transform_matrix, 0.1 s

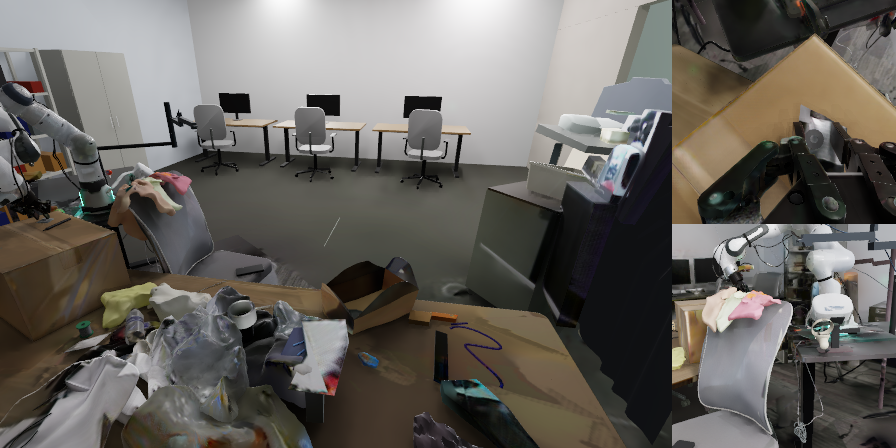R 420 -210 302, -50 21 -84, 34 94 3, 28. Camera 2252 -27 867, -73 55 -41, 60 80 0
matrix: -0.795 0.340 -0.502 0.420 0.272 0.940 0.205 -0.210 0.542 0.027 -0.840 0.302; gripper: 0.028

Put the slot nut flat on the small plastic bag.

matrix: -0.797 0.336 -0.502 0.419 0.278 0.942 0.189 -0.212 0.536 0.011 -0.844 0.305
